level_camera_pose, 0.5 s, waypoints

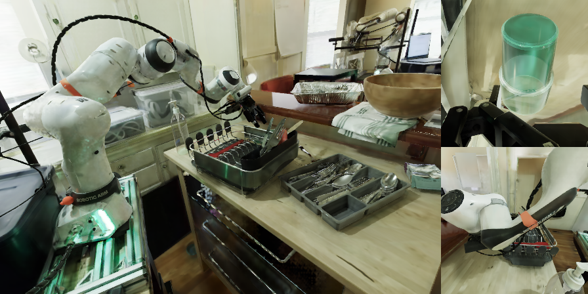R 169 401 1033, 46 79 -41, 53 12 84, 85. Camera 496, -5 43 90, 99 11 0
R542600508546579459553512584085

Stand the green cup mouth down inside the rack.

R542603504540577451553524581085
